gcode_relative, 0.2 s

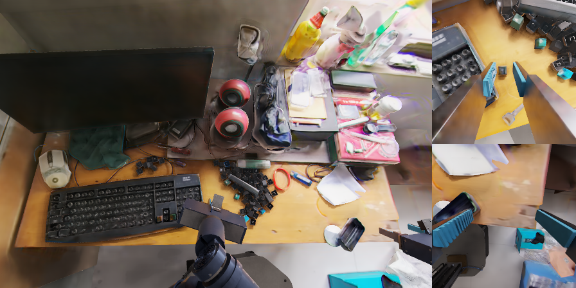R 301 -441 79, 29 -1 -96, -1 -100 1, 91. L 440 95 26, 38 -17 -91, -41 -91 1, 25. Camera 386 182 735, 32 -15 -93, -12 -99 12

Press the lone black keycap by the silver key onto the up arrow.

T2 G91 G1 X1.2 Y-0.3 Z-7.9 A0.0 B0.0 C0.0 S25.4
